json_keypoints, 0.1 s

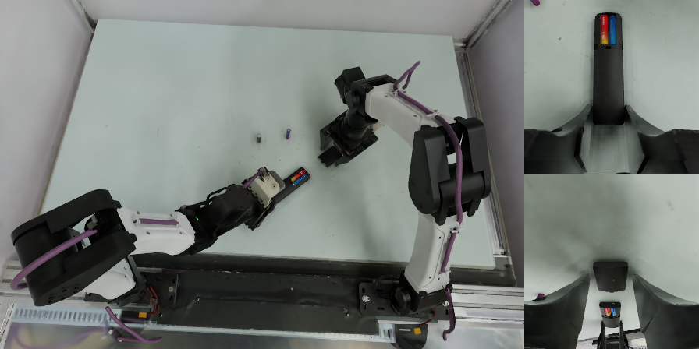R 357 -155 13, 0 1 -100, -77 -64 0, 54. L 215 16 20, 55 -64 -54, -76 -66 0, 38. Camera -27 21 821, 36 1 -93, 5 -100 1
{"right": {"points": [357.5, -155.7, 132.9, 385.6, -131.3, 13.0, 329.1, -178.7, 12.8]}, "left": {"points": [148.8, 91.9, 84.7, 193.1, -3.3, 19.9, 237.0, 34.8, 19.9]}}

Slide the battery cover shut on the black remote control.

{"right": {"points": [357.5, -155.7, 132.9, 369.6, -144.8, 13.0, 345.2, -165.2, 12.9]}, "left": {"points": [148.8, 91.9, 84.7, 207.5, 9.2, 19.9, 222.6, 22.3, 19.9]}}
